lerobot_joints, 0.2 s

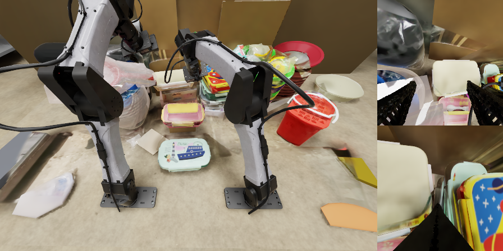R joints 29 128 131 -66 24 14, 493 -32 196, 56 -15 -81, 8 -97 24, 0. L joints -4 118 141 -76 3 -20, 488 191 309, 60 -8 -80, 17 -96 23, 93. Camera -86 1 553, 62 1 -78, 1 -100 -1
{"right_j1.pos": 29.1, "right_j2.pos": 127.7, "right_j3.pos": 131.4, "right_j4.pos": -66.3, "right_j5.pos": 24.4, "right_j6.pos": 14.0, "right_grip.pos": 0, "left_j1.pos": -3.8, "left_j2.pos": 117.6, "left_j3.pos": 141.3, "left_j4.pos": -76.5, "left_j5.pos": 2.9, "left_j6.pos": -19.6, "left_grip.pos": 99}

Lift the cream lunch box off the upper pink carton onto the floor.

{"right_j1.pos": 29.7, "right_j2.pos": 127.8, "right_j3.pos": 132.0, "right_j4.pos": -66.1, "right_j5.pos": 22.4, "right_j6.pos": 13.6, "right_grip.pos": 0, "left_j1.pos": -3.8, "left_j2.pos": 117.6, "left_j3.pos": 141.3, "left_j4.pos": -76.5, "left_j5.pos": 2.9, "left_j6.pos": -19.6, "left_grip.pos": 100}
